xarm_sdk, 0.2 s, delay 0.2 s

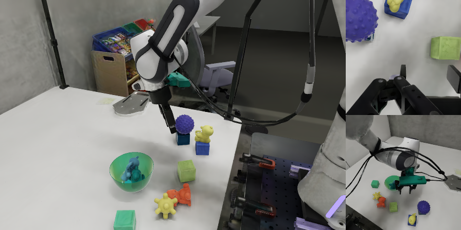R 488 -156 165, -29 -2 -96, -55 82 15, 61. Camera 242 520 657, 29 -80 -52, -94 -34 0
arm.set_servo_cartesian([487.7, -155.9, 164.7, 170.8, -14.5, -143.7])
arm.set_gripper_position(588)

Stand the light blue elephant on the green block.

arm.set_servo_cartesian([516.3, -109.2, 170.9, 175.5, -8.5, -122.3])
arm.set_gripper_position(598)
